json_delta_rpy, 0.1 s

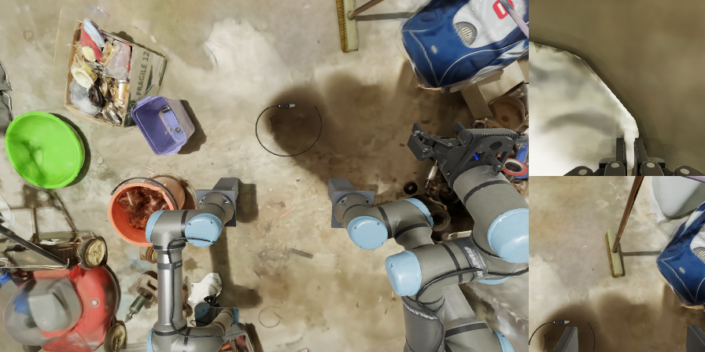R 375 -336 772, 50 2 -87, 1 -100 -1, 87. L -689 397 17, 0 0 -100, -85 -52 0, 9. Camera 433 16 1442, -26 5 -97, -1 -100 -5

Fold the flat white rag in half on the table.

{"left": {"position": {"x": 0.3, "y": 0.0, "z": 6.5}, "grip": 0.01}}
